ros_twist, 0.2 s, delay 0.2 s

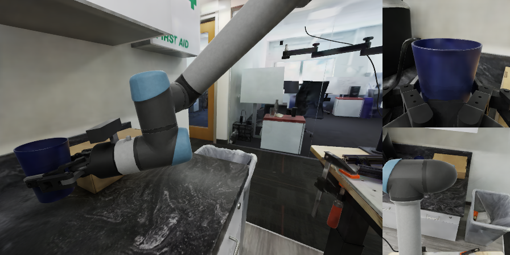R 800 210 116, 92 37 -14, 37 -93 -2, 70. Camera 419 393 287, 31 -91 -28, -95 -31 -3

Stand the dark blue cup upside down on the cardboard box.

twist: {linear: {x: 0.000, y: -0.104, z: 0.143}, angular: {x: 0.63, y: 0.25, z: -0.10}}
gripper: {position: 0.030}
